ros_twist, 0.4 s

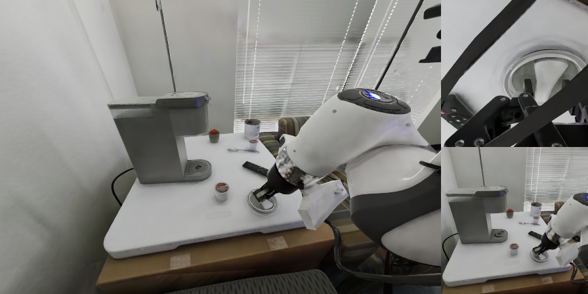R 532 121 18, 37 -7 -93, 17 99 0, 38. Camera 393 409 375, 65 -57 -50, -67 -75 -2

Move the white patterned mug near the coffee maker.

twist: {linear: {x: 0.061, y: -0.064, z: 0.151}, angular: {x: 0.01, y: 0.01, z: 0.09}}
gripper: {position: 0.037}
